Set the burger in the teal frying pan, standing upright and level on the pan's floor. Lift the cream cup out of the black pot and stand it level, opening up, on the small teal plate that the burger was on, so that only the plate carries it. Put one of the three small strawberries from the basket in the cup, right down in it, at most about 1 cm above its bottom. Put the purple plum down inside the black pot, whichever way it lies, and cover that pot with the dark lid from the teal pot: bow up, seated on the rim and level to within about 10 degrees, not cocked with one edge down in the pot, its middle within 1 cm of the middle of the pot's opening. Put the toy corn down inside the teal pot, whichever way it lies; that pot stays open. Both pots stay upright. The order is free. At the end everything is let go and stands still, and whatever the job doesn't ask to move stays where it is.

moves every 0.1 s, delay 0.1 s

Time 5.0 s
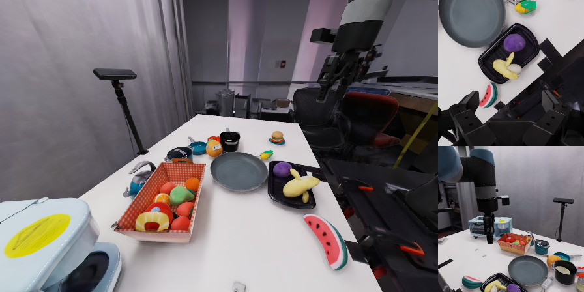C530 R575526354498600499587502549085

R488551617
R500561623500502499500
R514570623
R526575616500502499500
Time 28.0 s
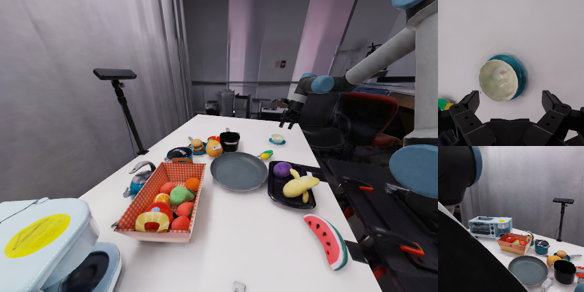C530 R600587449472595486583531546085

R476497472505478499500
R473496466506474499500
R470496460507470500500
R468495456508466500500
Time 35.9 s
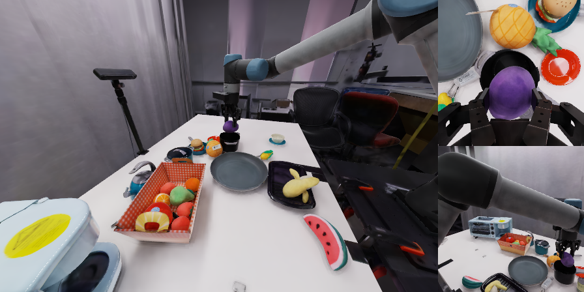C530 R514570424500600500441500581053

R501502500
hold
hold
hold
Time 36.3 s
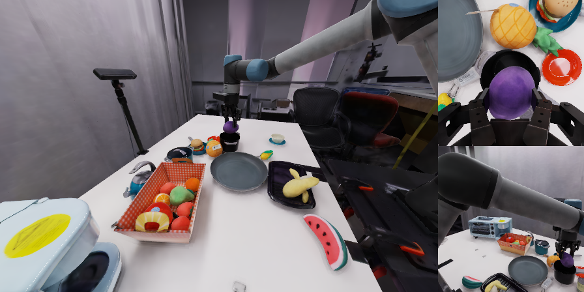C530 R514571424500600500441501581053

hold
R499520500
R498557498
R499571496
R500547496
R500514498
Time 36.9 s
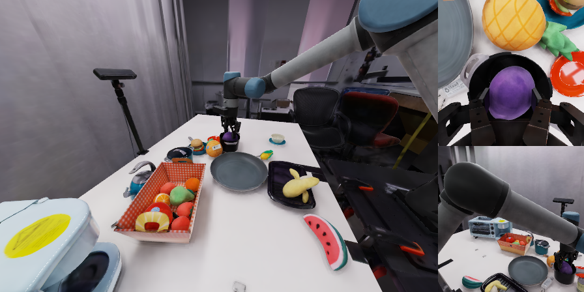C530 R514588424500600500441500581053

hold
hold
hold
R500500500500500500515
R500500500500500500515
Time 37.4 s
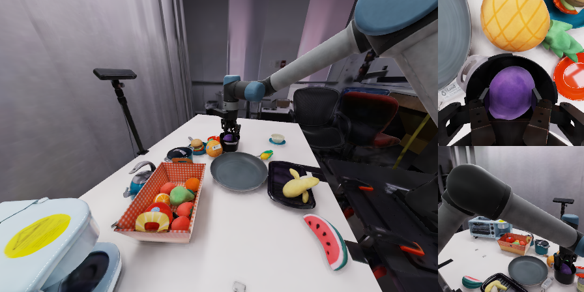C530 R514590423500600500441500581053

R500494500500500500515
R500488500500500500510
R499483500
R499481501
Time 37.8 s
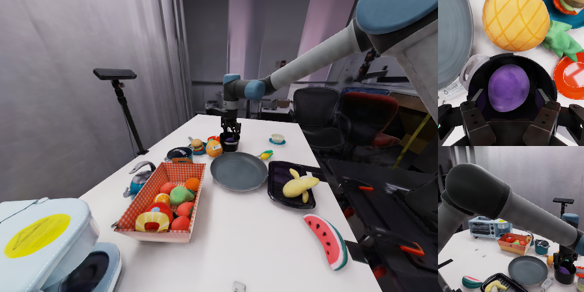C530 R514588423501600499441501581068

R499485501
R499485501501500501464
R499484501501500501464
R499486501501500501466
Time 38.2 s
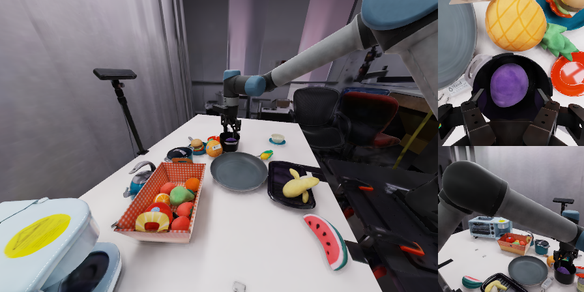C530 R514584423501600499441501581059

R499491501500500500481
R499495501
R499495501
R500497501
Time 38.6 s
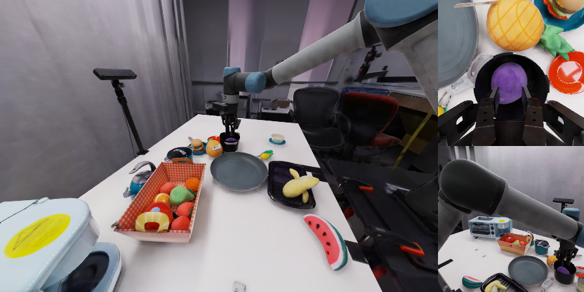C530 R514582423501600499441501581032

R500497501
R500498500
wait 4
R498499500
R494499499500503500500
R486499496500506500500
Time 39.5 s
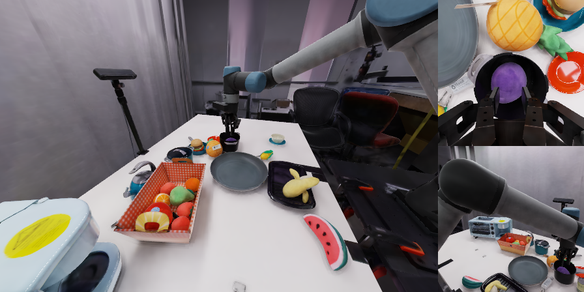C530 R514581423500600500441501581032

R479499493500510500500
R472499491500513500500
R467499488500516500500
R462500485500518500500
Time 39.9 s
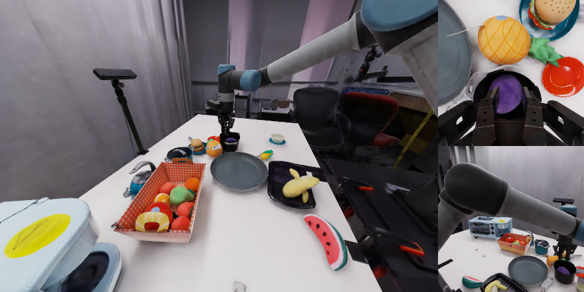C530 R506579421500600500452500588032

R459499481500519500500
R456499478499521499500
R455499475499522499500
R454500472499523499500
